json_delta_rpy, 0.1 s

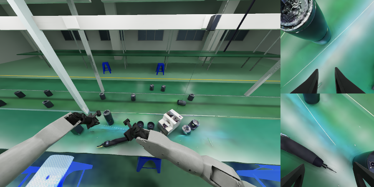R 477 144 153, 51 43 -75, 69 -72 7, 74. L 546 431 165, 41 -29 -86, -79 -58 -18, 25. Base. Camera 156 58 789, 79 0 -62, 0 -100 0

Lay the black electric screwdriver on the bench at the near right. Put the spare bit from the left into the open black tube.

{"right": {"position": {"x": -3.6, "y": 8.7, "z": -0.4}, "rotation": {"roll": -0.7, "pitch": 0.4, "yaw": 3.0}, "grip": 0.83}, "left": {"position": {"x": -2.4, "y": 10.9, "z": -5.2}, "rotation": {"roll": 2.4, "pitch": 2.1, "yaw": -3.5}}}
